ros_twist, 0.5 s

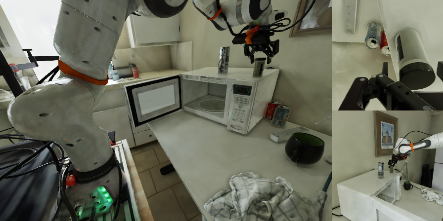R 814 35 379, 41 2 -91, -4 100 0, 75. Camera 94 -386 469, 36 84 -42, 90 -43 -9

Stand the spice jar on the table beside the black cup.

twist: {linear: {x: 0.000, y: 0.000, z: 0.000}, angular: {x: 0.01, y: -0.01, z: 0.00}}
gripper: {position: 0.020}
